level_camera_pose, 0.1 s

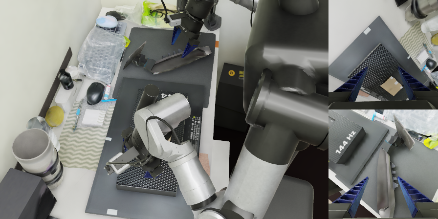R 54 902 980, -44 86 -27, -43 6 90, 87. L -83 877 466, -31 95 5, -61 -24 76, 92. Camera 993, 0 80 60, 100 0 0
R514725495456586473457506590087 L479719366469595505439476576092

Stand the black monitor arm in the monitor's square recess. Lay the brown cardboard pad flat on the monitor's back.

R514726495456586473457506590086 L483721372477597504428481567092
